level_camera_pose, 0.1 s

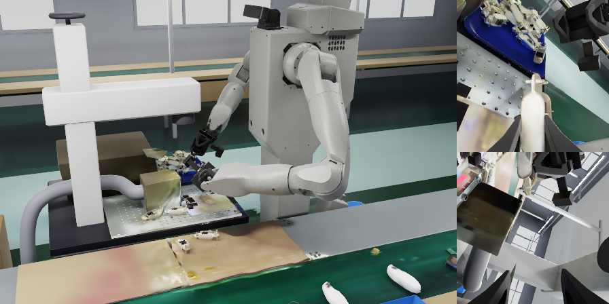R -140 695 1937, -27 5 -96, 41 -90 -16, 45. L -101 748 1779, -16 31 94, 68 -66 33, 20. Camera 870, 0 34 94, 100 0 0
R465674734473505404541410484045 L475687695484531594568434533020

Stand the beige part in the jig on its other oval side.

R466675735473506404540410483046 L474687694482540590573444539015
